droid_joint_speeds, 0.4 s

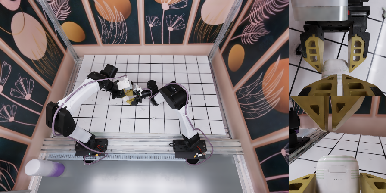R joints 36 130 59 71 -71 1, 282 88 104, -28 96 0, 96 27 -1, 45. L joints -27 87 74 -57 21 43, 274 98 168, 12 -47 -88, -96 -27 1, 0. Camera -186 -53 947, 49 2 -87, 1 -100 -2

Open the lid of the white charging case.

[0.00, 0.00, 0.00, 0.00, 0.00, 0.00, 0.67, 0.01, 0.01, 0.00, 0.00, 0.01, 0.02, 1.00]
